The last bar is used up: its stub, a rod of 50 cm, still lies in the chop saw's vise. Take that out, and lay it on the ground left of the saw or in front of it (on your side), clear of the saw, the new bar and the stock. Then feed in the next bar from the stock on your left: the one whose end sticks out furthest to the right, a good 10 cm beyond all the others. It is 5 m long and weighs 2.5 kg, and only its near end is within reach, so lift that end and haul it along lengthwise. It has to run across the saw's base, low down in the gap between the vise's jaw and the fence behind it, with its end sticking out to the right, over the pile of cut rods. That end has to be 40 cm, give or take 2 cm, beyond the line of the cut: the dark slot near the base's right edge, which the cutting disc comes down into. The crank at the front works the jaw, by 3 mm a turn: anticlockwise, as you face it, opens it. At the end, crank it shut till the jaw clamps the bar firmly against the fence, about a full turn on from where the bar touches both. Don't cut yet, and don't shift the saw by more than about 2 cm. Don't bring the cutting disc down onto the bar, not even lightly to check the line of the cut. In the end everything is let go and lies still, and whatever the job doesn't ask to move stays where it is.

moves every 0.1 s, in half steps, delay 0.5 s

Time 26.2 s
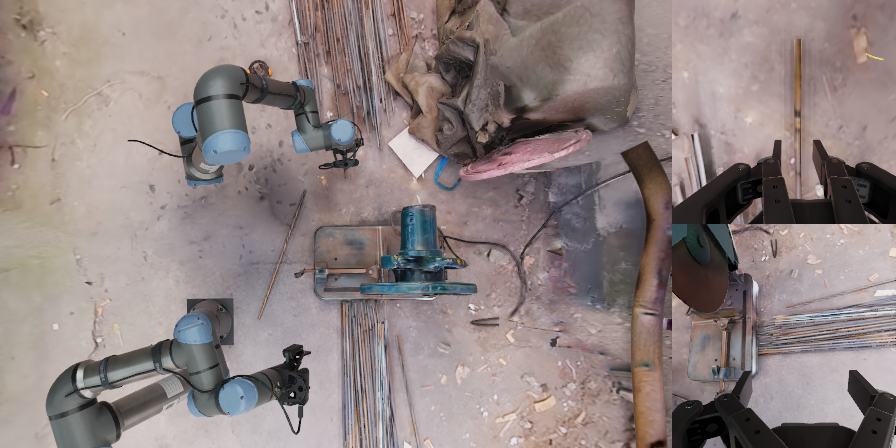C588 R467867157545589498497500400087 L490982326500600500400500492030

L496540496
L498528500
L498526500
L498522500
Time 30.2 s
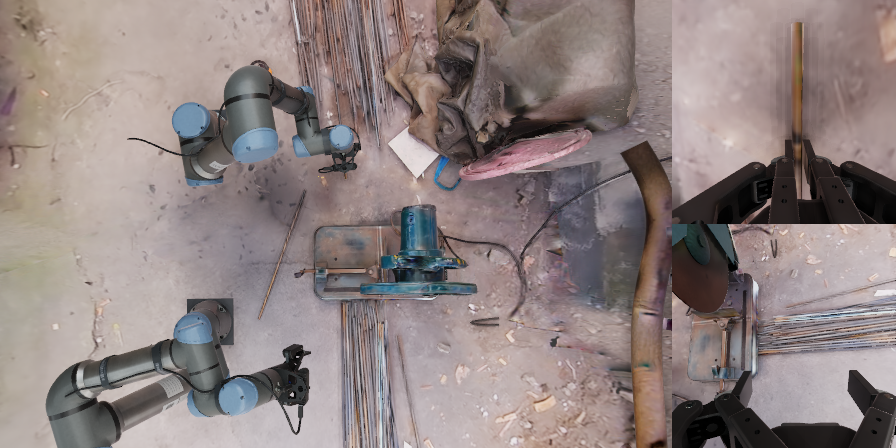C588 R467867157545589498497500400087 L489998325500600500400500492011

L510464485502500466490
L512460483502500462490
L514456480502500460490
L514456478504502457490
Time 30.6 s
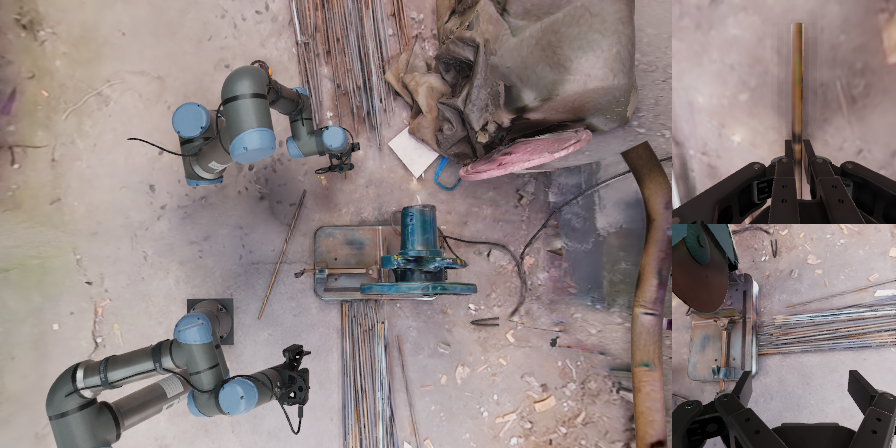C588 R467867157545589498497500400087 L490995325510600501401510492011

L512458479504502457490
L510462481502500462490
L510466483502500466490
L514472476501500474490
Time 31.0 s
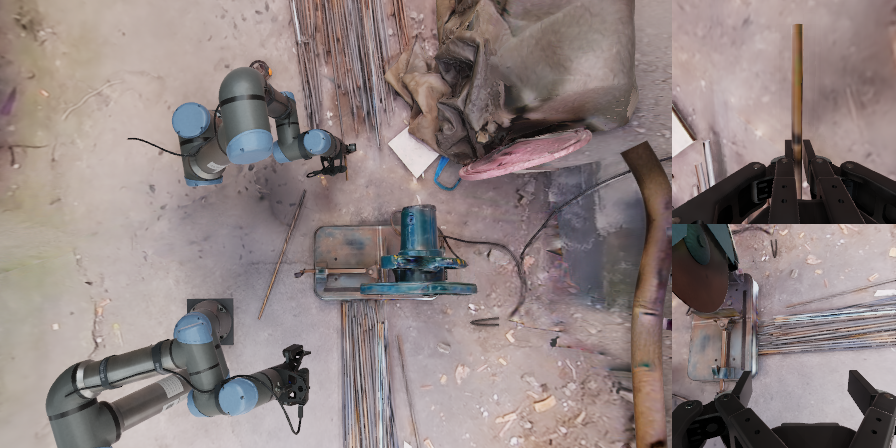C588 R467867157545589498497500400087 L492989323531595503405531492011

L517480468502500478490
L520488462501500486490
L522494459501500490490
L522496459
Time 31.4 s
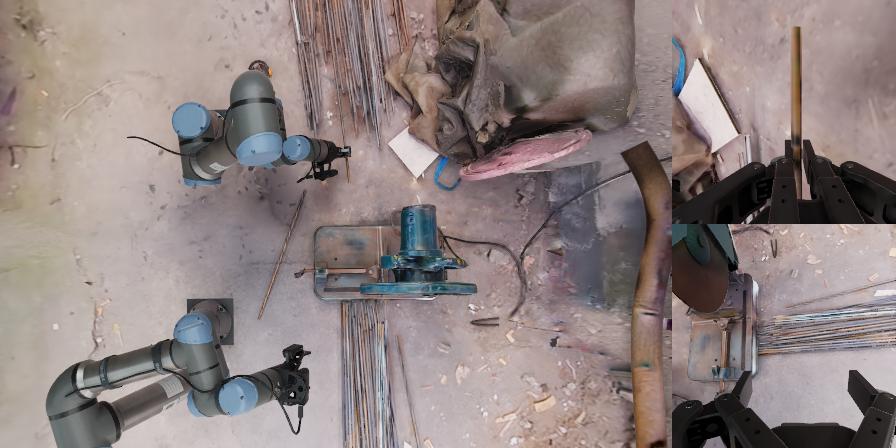C588 R467867157545589498497500400087 L494981320554584505416555493011

L522498457500500496490
L522500457500500496490
L522500457
L522500457500500496490
